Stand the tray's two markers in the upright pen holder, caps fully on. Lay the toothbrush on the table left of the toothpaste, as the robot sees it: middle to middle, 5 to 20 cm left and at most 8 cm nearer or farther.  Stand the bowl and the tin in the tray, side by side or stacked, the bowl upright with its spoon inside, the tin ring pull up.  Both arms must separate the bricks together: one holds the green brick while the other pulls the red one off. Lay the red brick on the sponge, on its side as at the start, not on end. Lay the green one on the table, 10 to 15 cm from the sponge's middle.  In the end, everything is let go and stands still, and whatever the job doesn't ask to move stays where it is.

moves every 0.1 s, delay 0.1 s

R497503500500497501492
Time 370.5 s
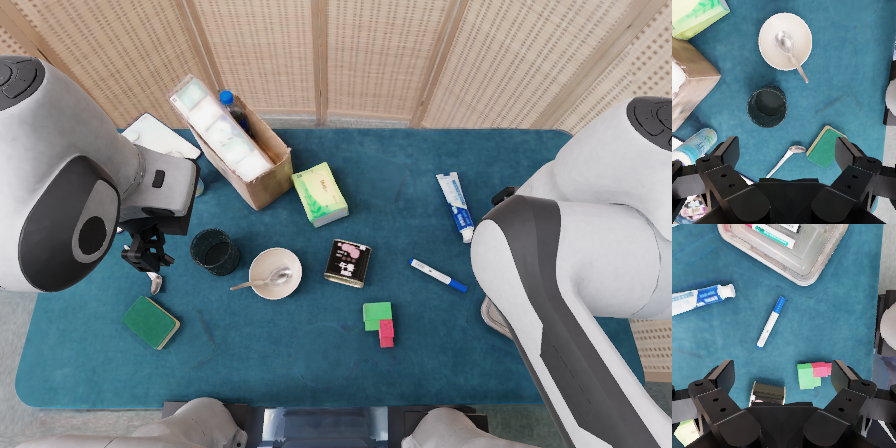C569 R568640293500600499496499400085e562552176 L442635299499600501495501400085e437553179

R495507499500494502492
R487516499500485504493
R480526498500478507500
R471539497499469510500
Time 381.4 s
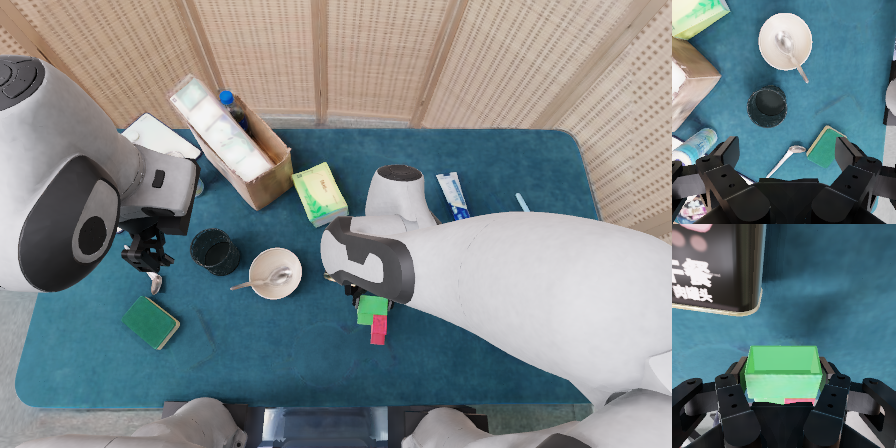C569 R524694281493588453599501486057e553549236 L442635299499600501495501400085e437553179

R465467527499546499490
R464474527498547499490
R464478529498548498490
R464479531499548498490 L508505500500499496466
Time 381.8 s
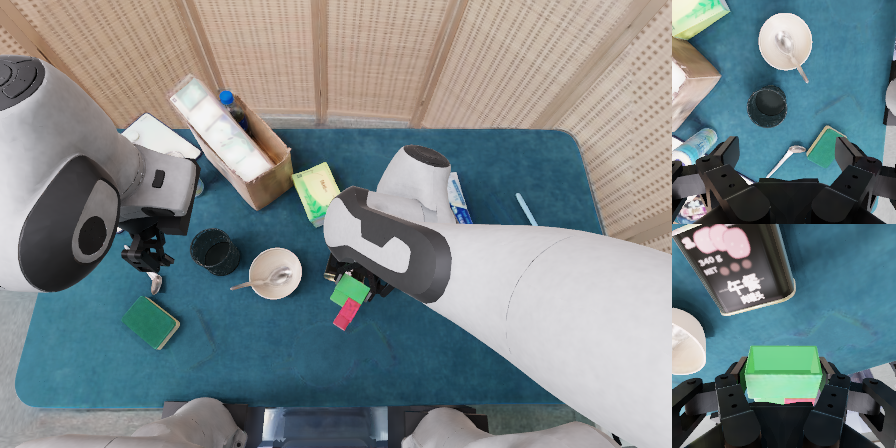C569 R514683286474588460586502448057e558546228 L442635299499600501495501400085e437553179

R462479531499548497490 L517511500499499491466
R463479527499545498490 L534522500499497482466
R464479524500543498490 L548534499498497475481
R469483519500537498490 L553541499498497472500
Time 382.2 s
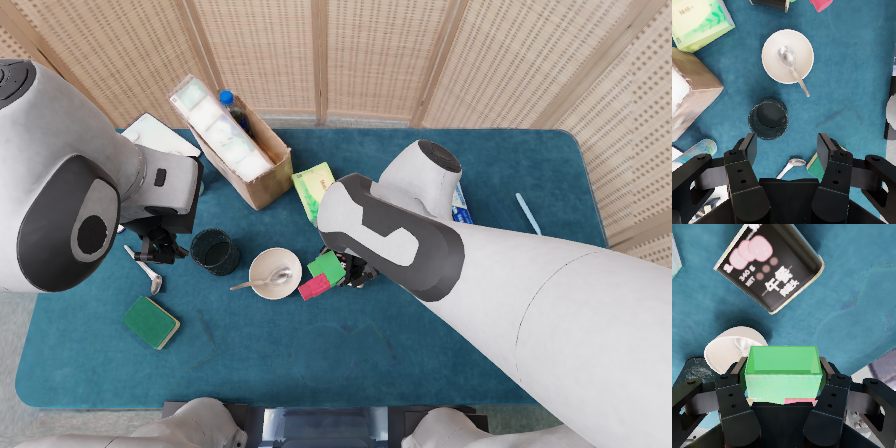C569 R504676295458588475552501414057e559545224 L445636299505600501497502400054e437553179

R475486514500532498490 L553543498498497472500
R481491509500525498490 L544538499498498477500
R486493507500520499490 L536531499498498481500
R490496505500515499490 L526523499499499486500
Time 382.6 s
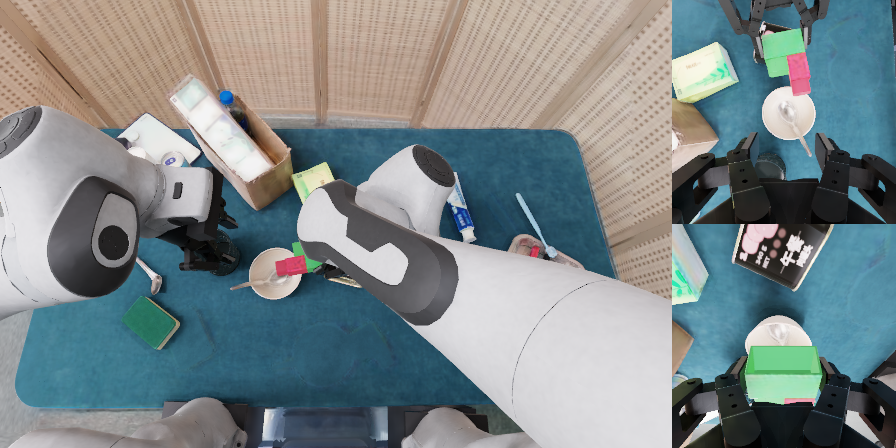C569 R495671301453588491518500402057e559545220 L462647299535594502501501400051e431551184

R492497504500512499490 L519517500499499489500
R493498503500510499490 L514513500500500492500
R493499502500509499490 L511511500500500494500
R494500501500506499490 L507509500500500496500
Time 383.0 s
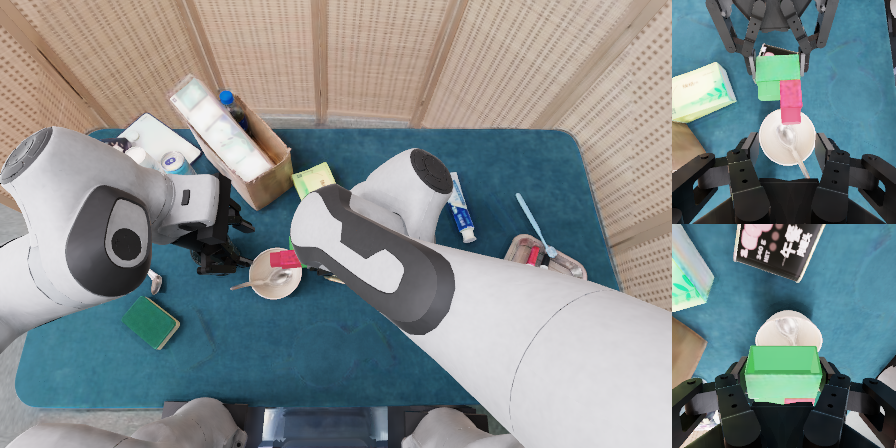C569 R493669303452588496508500400057e559545219 L468650299544590502503500400051e428550187

R495500500500504499490 L505508499
R496501499500503499490 L503507499
R496501500500503499490 L503507499
R496501500501503499490 L503507499
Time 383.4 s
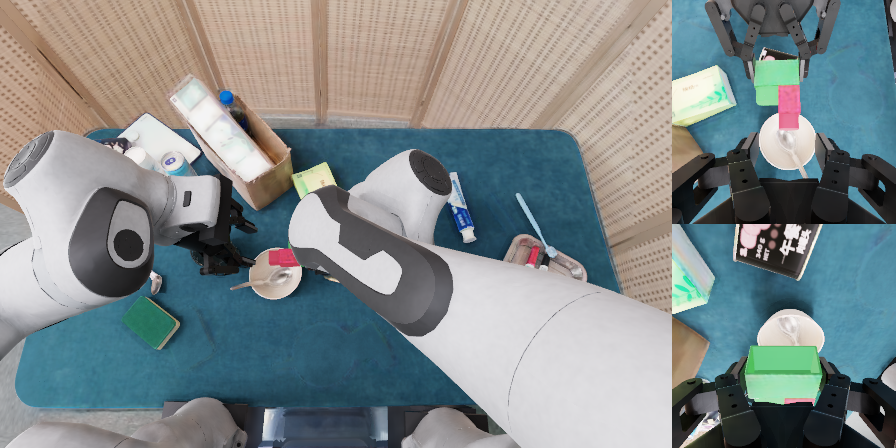C569 R493669303452588497506499400057e559545219 L468651299545589502503500400051e428550188

R496501500501503499490 L503507499
R497501499 L502506499
R498501498 L501505500
L501502501
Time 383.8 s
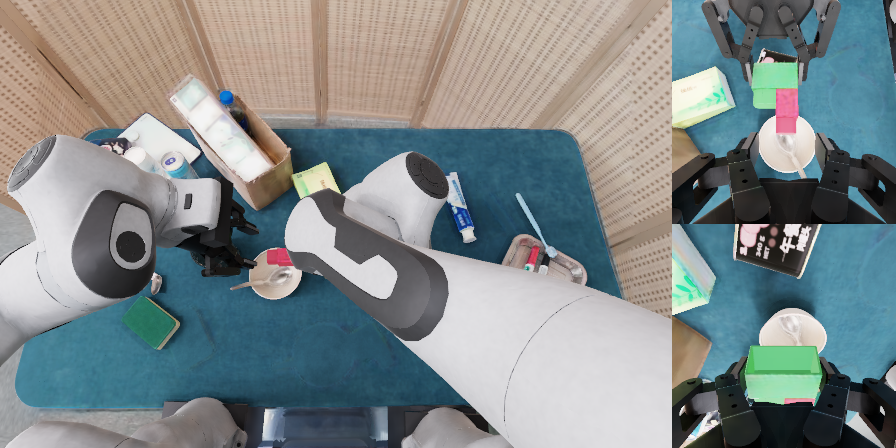C569 R492669303453588498504500400057e559545219 L469652298547588502503500400051e427550188

hold
hold
hold
hold
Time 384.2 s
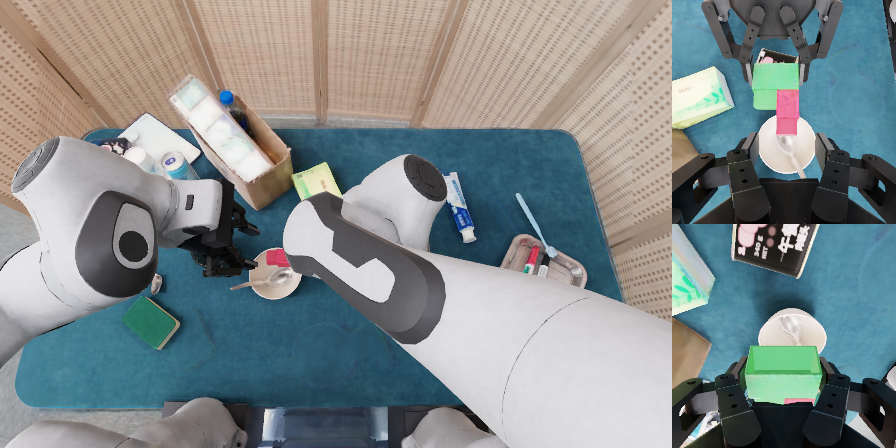C569 R492669303453588499503500400057e559545219 L469653298547588501503500400051e427550189

hold
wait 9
L504508498
L508516498
L514528498
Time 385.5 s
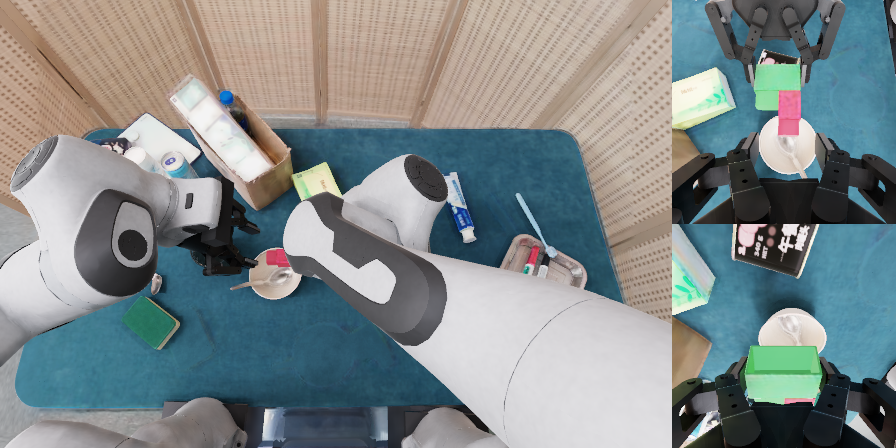C569 R492669303453588499503500400057e559545219 L470653299547588502503500400051e427549190

L518539497
L517541496
L514538496
L509529497
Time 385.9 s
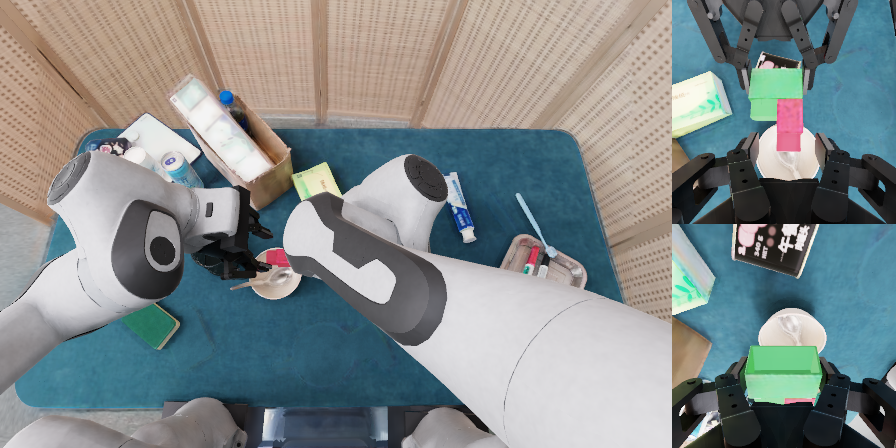C569 R492669303453588499503500400057e559545219 L474659299548588502503501400051e427548195

L506522499
L504516499
L503512498
L501509498
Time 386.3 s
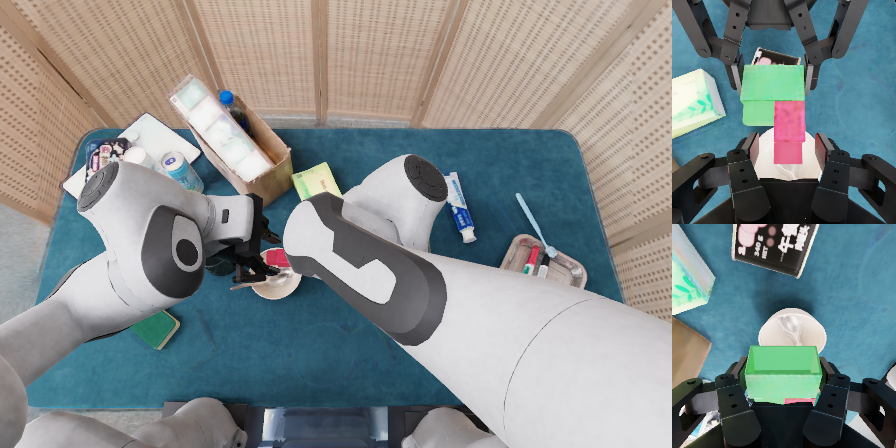C569 R492669303453588499503500400057e559545219 L477666299548588501503500400051e429546202

L500507498
L499505498
L499505498
L499505498
L499505497
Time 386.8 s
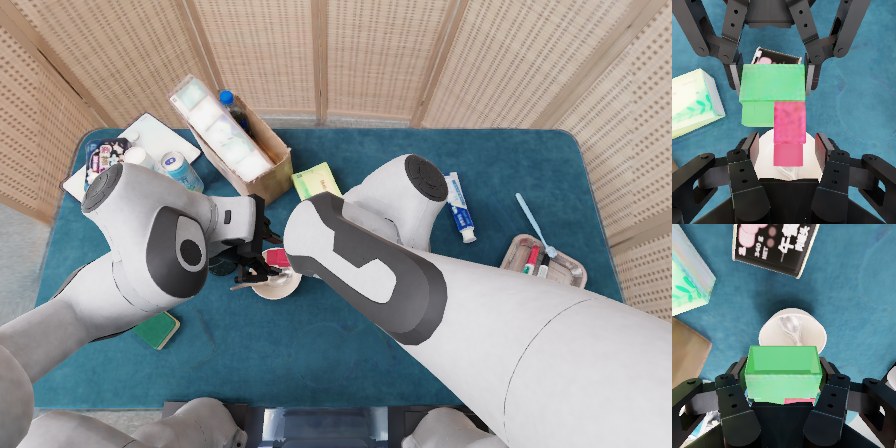C569 R492669303453588499503500400057e559545219 L478667299547588501503500400051e429546203

L499504497
L500502498
hold
hold
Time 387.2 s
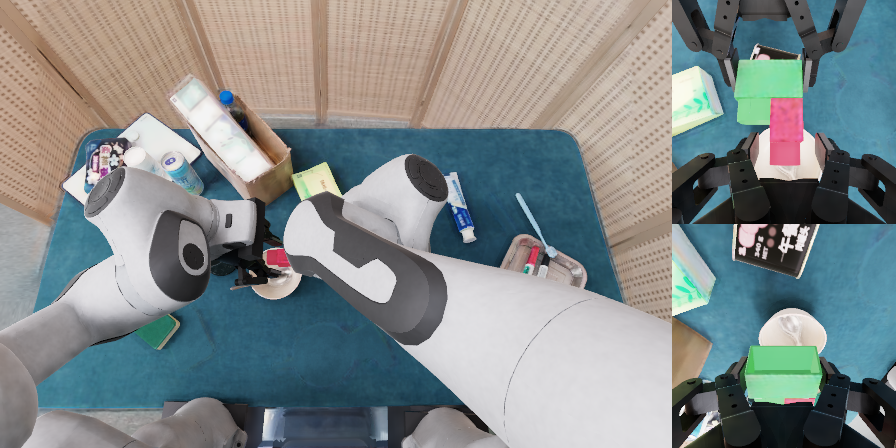C569 R492669303453588499503500400057e559545219 L477668298547588501503500400051e429546203

hold
L500499500500501500460
L500499500500501500460
L500499500500500500460
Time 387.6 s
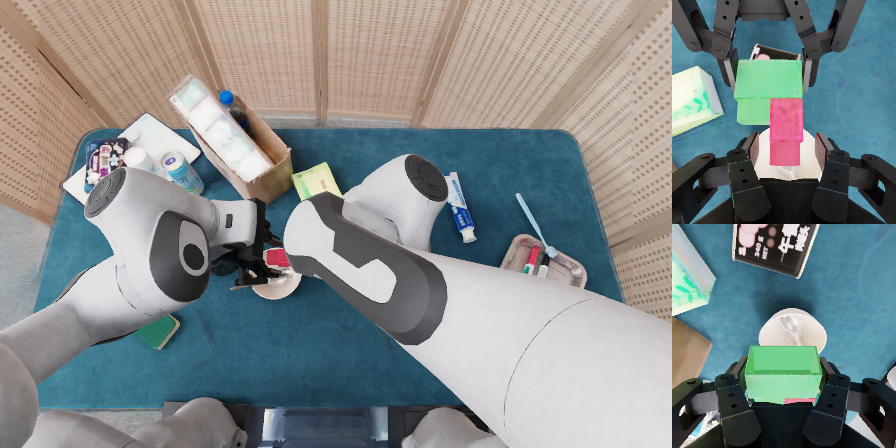C569 R492669303453588499503500400057e559545219 L478668298547588501502500400043e429546203

L500499500499500500464
L500499500499500500473
L500499500499500500473
L500499500499500500473
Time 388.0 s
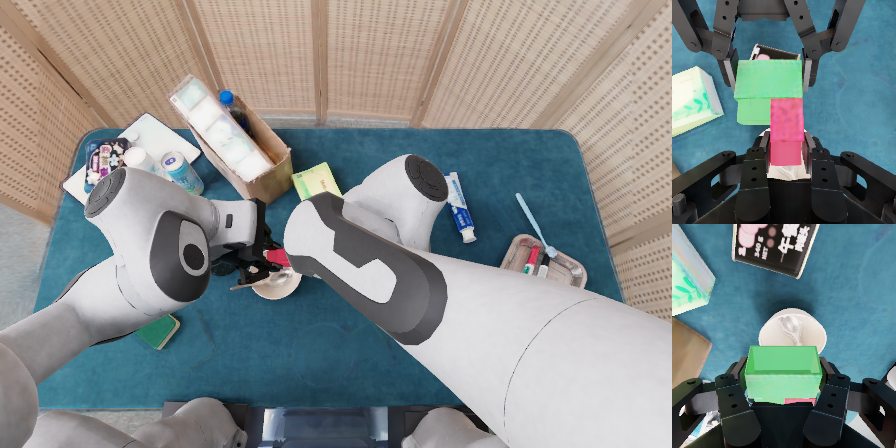C569 R492669303453588499503500400057e559545219 L478668298547588501502500400027e429546203

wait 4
L496499500
L492499500
L488499500
L484499501
L475499502
R500499502 L466499502
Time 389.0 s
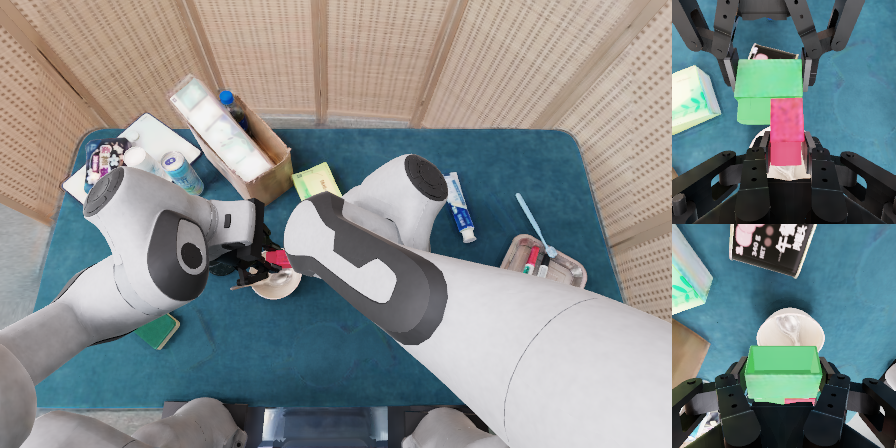C569 R491669302453588498504499400057e559545219 L477668298547588500502499400027e429546203

R501500502 L464499502
R501500502 L468499501
R501500502 L480498500
R501500502 L490497498
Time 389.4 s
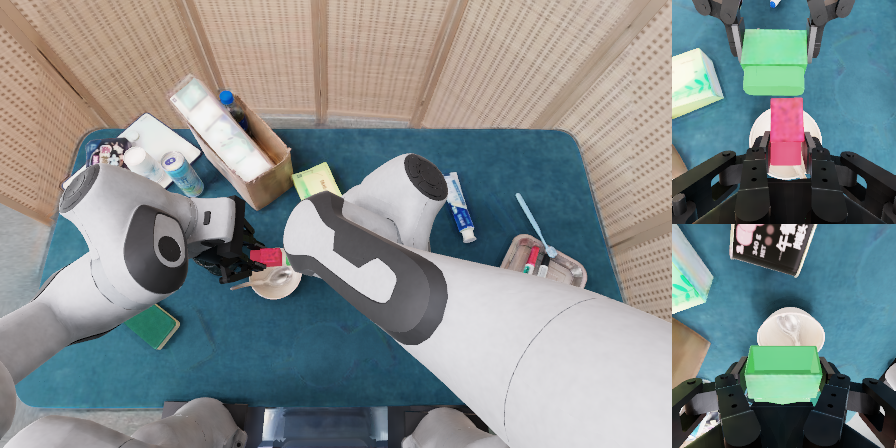C569 R491669302452588498504500400057e559545219 L470669298547588500504498400027e429546202

R501500502 L495497498
L496496498
L496496498
L496496498
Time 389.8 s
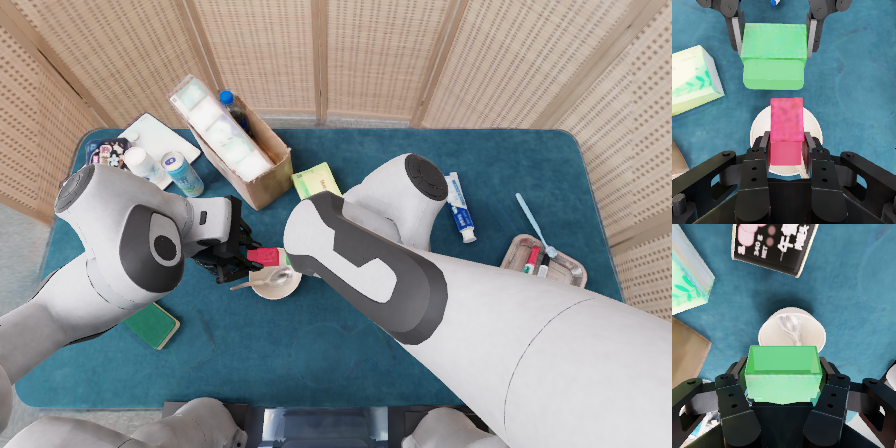C569 R492669303453588498503500400057e559545219 L468669298547588500504498400027e429546202

L496496498
L497496498
L497497498
L498499498
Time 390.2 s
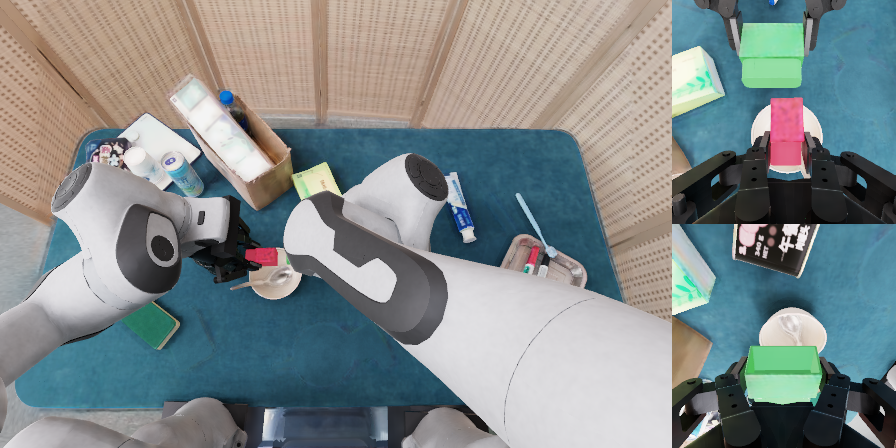C569 R492669303453588499503500400057e559545219 L467668299546589500502499400027e429546201

L499501497
L500503497
L500503497
L500502499
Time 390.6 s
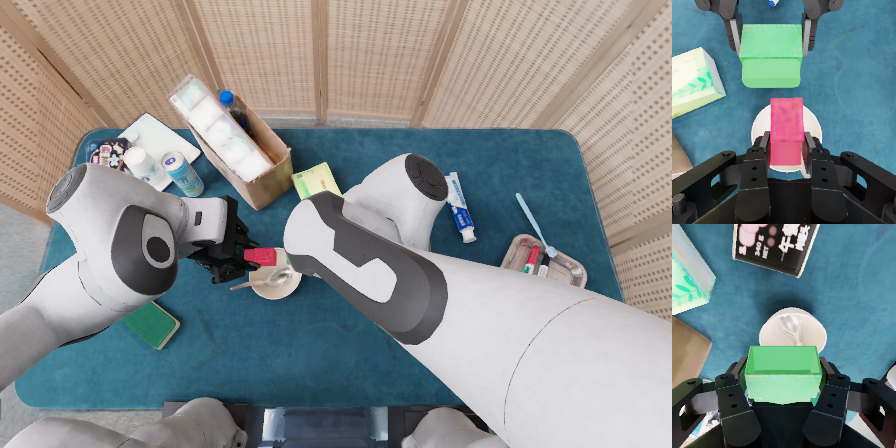C569 R492669303453588499503500400057e559545219 L467668298547588500502499400027e429546200

hold
hold
hold
L491502498501502500490
L481505495501504500490
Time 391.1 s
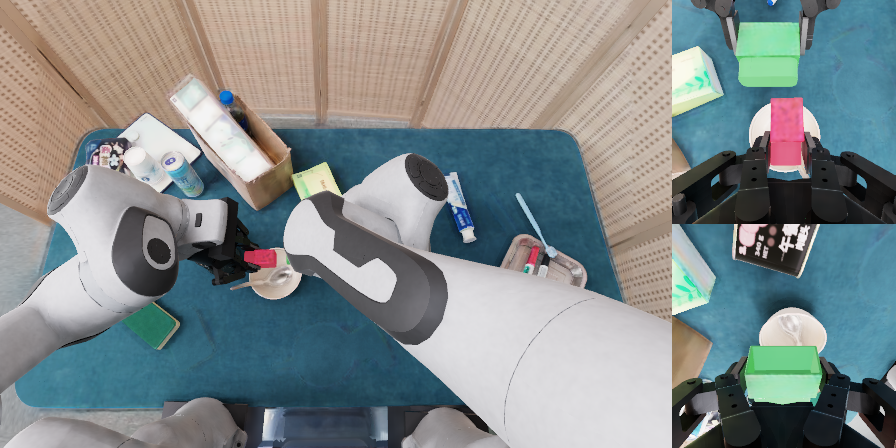C569 R492669303453588499503500400057e559545219 L467668298547588500502499400027e428546200

R494498496500497499490 L460509486501508500490
R488496492500495499490 L443513479500512499490
R471491481499489499490 L428515472499515499490
R455486472499483500490 L420516469499517498490
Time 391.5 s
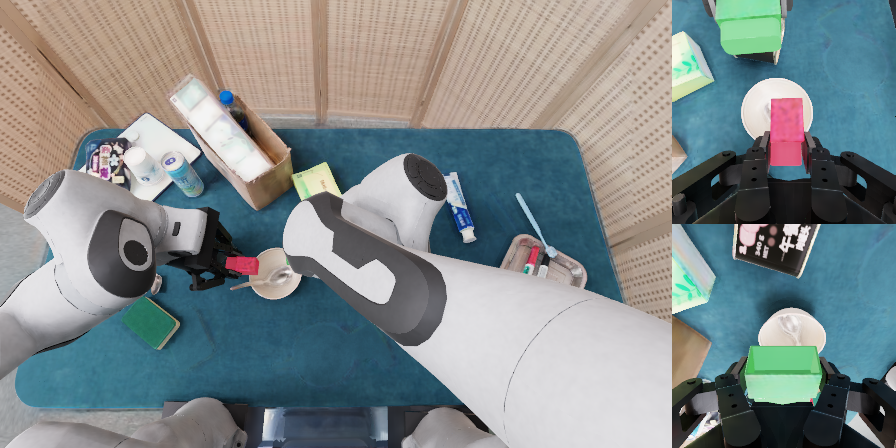C569 R491669302453588498505501400057e558545218 L455671294546589497492500400027e428547199

R436485461499476500490 L417517468499518499490
R425487454499472500490 L417519469499518499490
R420500452499470500490 L416522471498519500490
R420515452499469499490 L413524474497519501490
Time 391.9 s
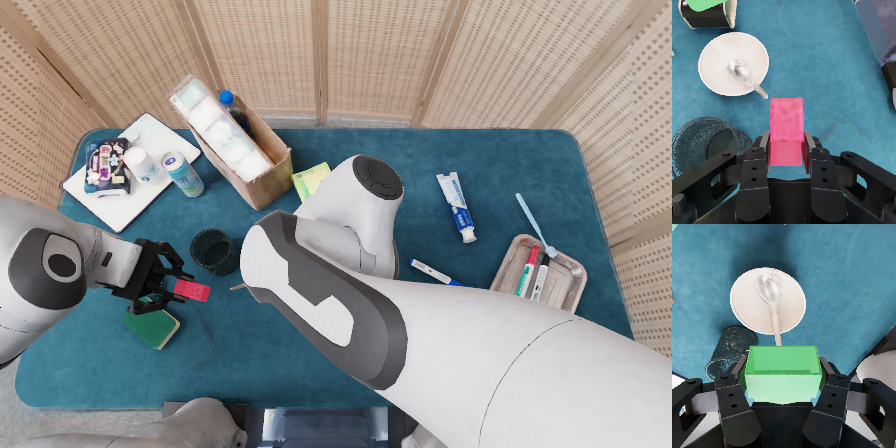C569 R475665291454588488527501404057e556545218 L431676283546589491474503403027e427547198

R423536457498470499490 L416532477495518501490
R426552461498471498490 L420539480494517502490
R429565466497473498490 L439545486493513502490
R430572470498475498490 L455550491493510503490
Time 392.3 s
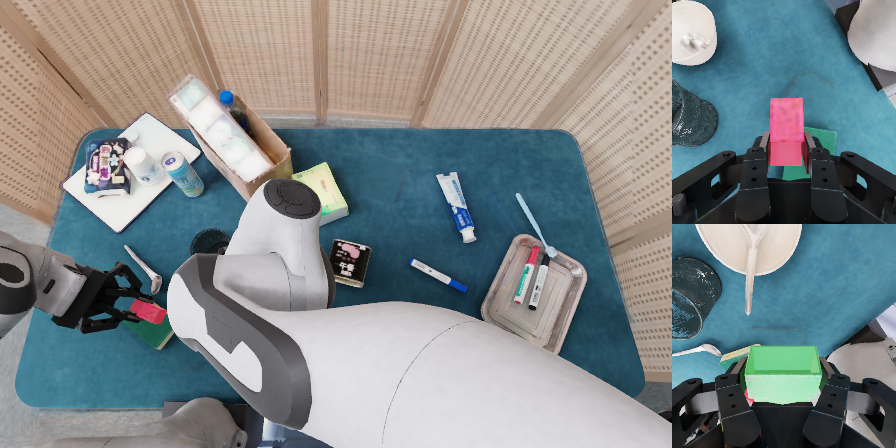C569 R454670275459588476554502416057e547547224 L409683275544588486459506409027e426546208

R440576478498480499490 L472547498494506503490
R449577483498484499490 L484542503495504502490
R465569492499490499490 L489533506496502502490
R476561498499494500490 L491526509497501502490
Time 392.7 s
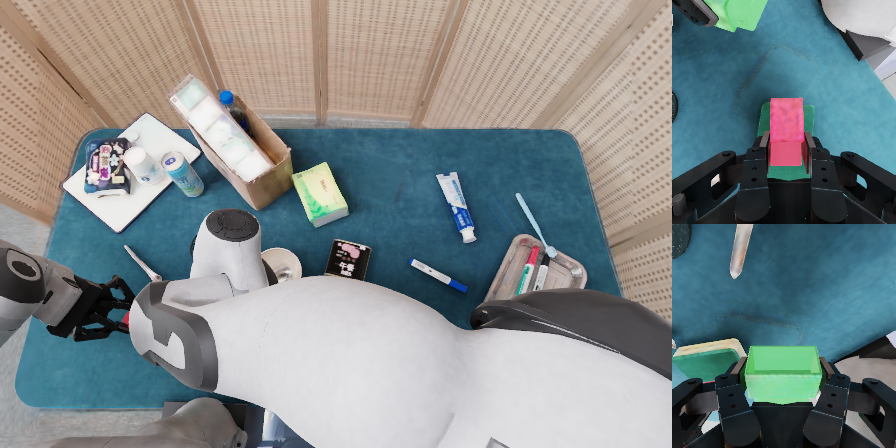C569 R440690267466588468570500429057e531555237 L402694271543588480453503412027e425546226

R483547501 L492520510498500502490
R487536501 L493516511
R487526500 L493513510
R488520499 L494510510
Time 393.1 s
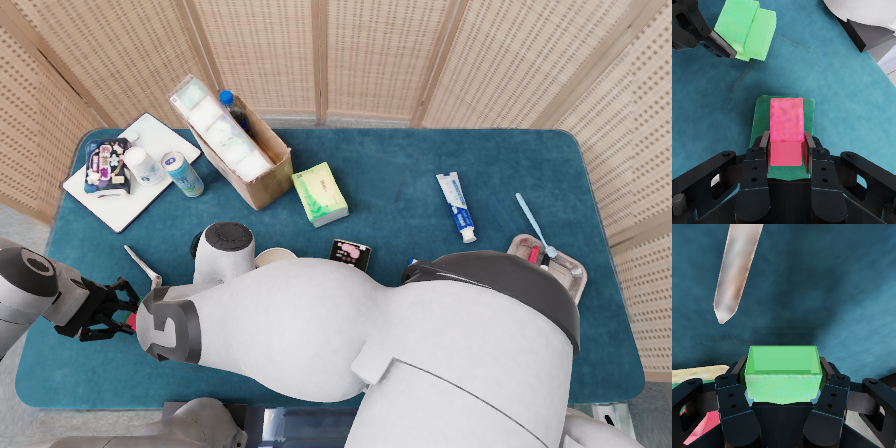C569 R438703267469589467573500432057e523563245 L402698271542588479452502412027e425547234

R488516498 L494509509
R488515498 L494508509
R488512498 L494508509
R488510499 L494508509
